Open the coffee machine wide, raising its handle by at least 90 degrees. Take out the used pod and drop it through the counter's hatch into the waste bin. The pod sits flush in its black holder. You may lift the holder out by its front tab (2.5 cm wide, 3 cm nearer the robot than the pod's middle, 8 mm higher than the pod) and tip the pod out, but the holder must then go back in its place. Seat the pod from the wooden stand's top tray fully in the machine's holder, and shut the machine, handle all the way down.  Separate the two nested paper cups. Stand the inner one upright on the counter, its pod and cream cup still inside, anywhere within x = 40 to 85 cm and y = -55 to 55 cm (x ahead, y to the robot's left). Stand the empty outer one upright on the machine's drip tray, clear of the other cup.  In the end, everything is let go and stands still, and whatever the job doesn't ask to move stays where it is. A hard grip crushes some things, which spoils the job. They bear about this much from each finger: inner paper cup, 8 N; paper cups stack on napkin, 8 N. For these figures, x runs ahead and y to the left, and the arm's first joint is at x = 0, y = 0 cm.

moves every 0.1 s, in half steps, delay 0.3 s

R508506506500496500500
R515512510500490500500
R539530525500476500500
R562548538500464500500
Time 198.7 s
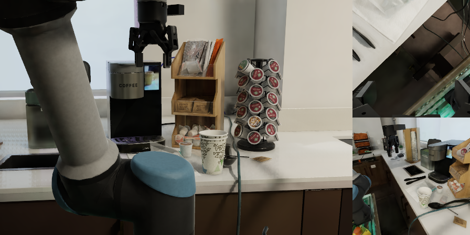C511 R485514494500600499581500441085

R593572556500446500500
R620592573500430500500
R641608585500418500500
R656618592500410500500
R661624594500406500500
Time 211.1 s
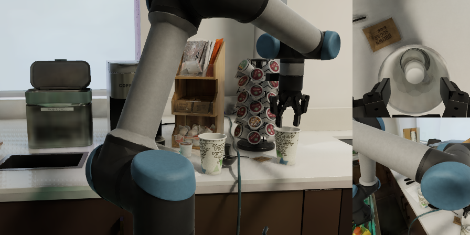C511 R590561547498600504595501530066

R347474356579490529500
R342476354581490530500
R344490362583490531500
R346502371583490531500
R356530398585492532500
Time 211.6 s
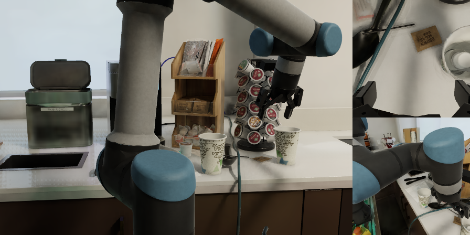C511 R571555527483591538593502536085

R363554419584494533500
R381572443578496531500
R394580458572498530500
R420570473558498523500
R438556481544500519500
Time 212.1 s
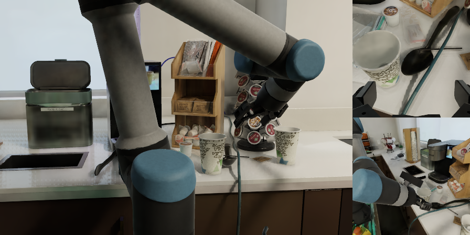C511 R548558510466563570591502542085

R460538490530500512500
R477524493518500509500
R487514496509500504500
R492508498
R496506500
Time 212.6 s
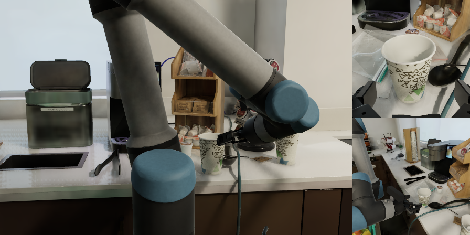C511 R538567506460540583590500543085

R497504501
hold
hold
hold
hold
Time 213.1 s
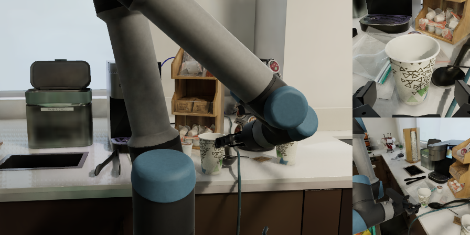C511 R537567506460538583590500544085

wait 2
R497506507
R492512512
R481532531
R471548546
R464556562502502501500
R458558573
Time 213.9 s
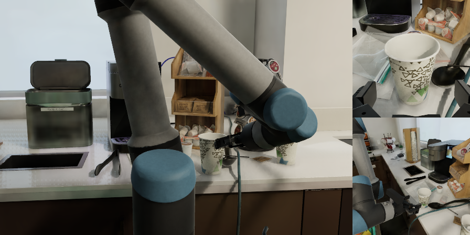C511 R537569508460538583590500543085

R455546580
R453534584
R458520575500500500494
R463510564500498500494
R470504550500498500494
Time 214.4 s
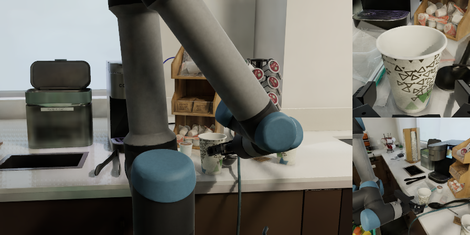C511 R532577517461538584591500542085

R477502540
R483500527
R488500516
R493500510
R496500505
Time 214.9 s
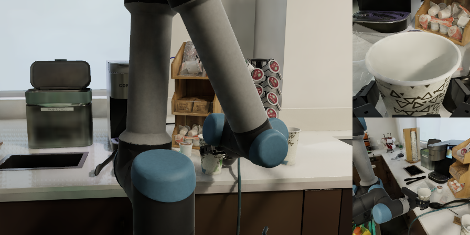C511 R528578526460538584590500543079

R496500503
hold
R497492501
R497484501
R500468500
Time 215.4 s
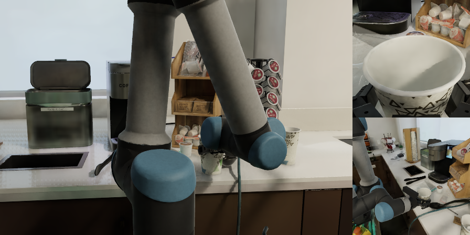C511 R527578527460538584590500543079

R500452500
R503418499
R503390499
R504376500
R503372499
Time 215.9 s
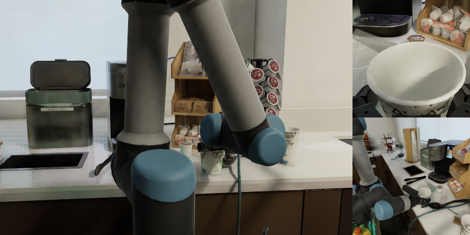C511 R526574527460538584590501543079

R503392499
R503414499
R503442499
R503464499
R503478499
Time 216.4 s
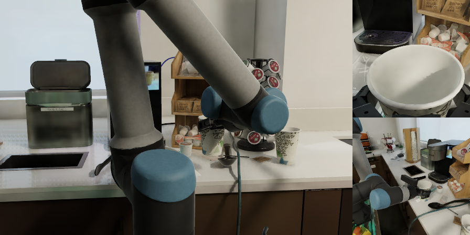C511 R527557527460537583590501543079

R503488499
R503492499
R504496500
R504500500
hold
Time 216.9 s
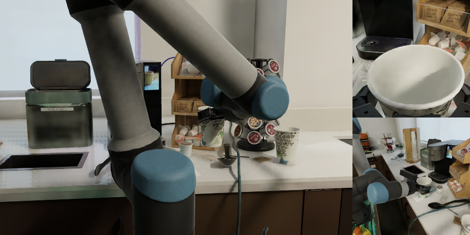C511 R526553527460537584590501543079

R502504501
R500504500
R500504500
hold
hold
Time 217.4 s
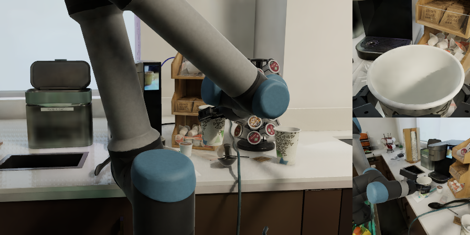C511 R527552527460538584590500543079

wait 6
R489498504
R480498506500502500500
R450494516500506500500
R423490523500508500500
R391486534500510500500
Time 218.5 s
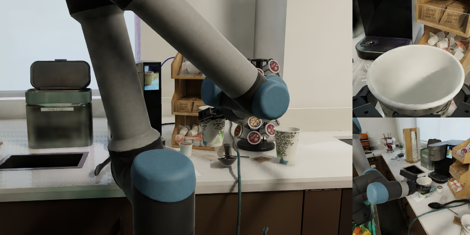C511 R527553527460538584590501543079

R397486531502510501500
R376484536502512501500
R399486527502510501500
R373482535503512499500
R347480542503514499500
